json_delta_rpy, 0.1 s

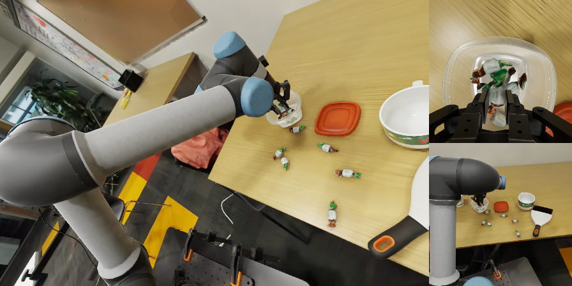R 656 -182 72, 0 0 -100, 44 -90 0, 18. Camera 241 -516 585, 36 71 -60, 27 -70 -67

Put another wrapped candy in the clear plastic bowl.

{"arm": {"position": {"x": 0.3, "y": 0.1, "z": -0.5}, "grip": 0.00}}
